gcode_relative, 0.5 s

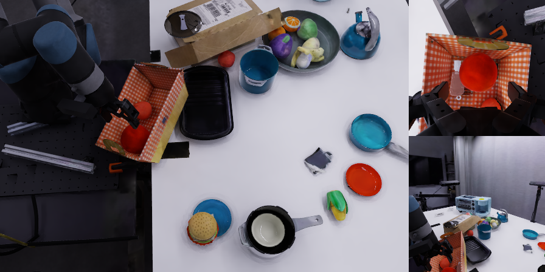R 259 -154 112, 28 -14 -95, -85 43 -31, 85. Camera 450 -618 926, 2 45 -89, 100 -6 -1

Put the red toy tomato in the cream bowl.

G91 G1 X4.8 Y-3.7 Z-18.3 A-0.1 B0.0 C1.2 S84.9
